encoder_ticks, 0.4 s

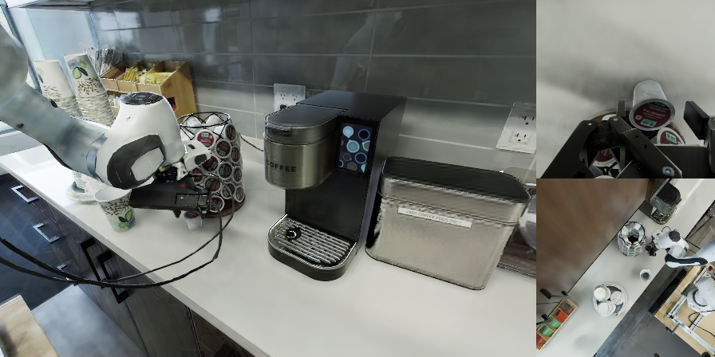R joints 73 -22 -84 -148 -25 157 -22, 497 -26 50, 24 16 -96, -51 86 2, 66. Camera 171 -542 462, 70 54 -47, 60 -80 -3
2880,1794,1093,367,1760,3833,1798,66

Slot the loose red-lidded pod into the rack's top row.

2918,1806,1053,365,1760,3869,1799,66
